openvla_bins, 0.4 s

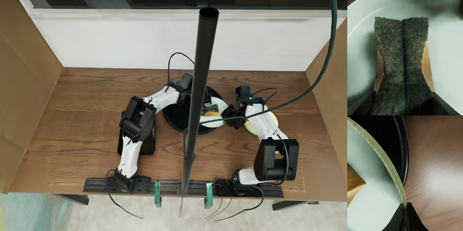R 251 32 952, -22 31 93, 65 75 -10, 3. L 146 -29 998, 71 39 59, -2 85 -53, 49. Camera 959, 0 -53 -85

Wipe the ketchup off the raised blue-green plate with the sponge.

128 128 128 128 128 128 0 125 136 122 128 127 128 119
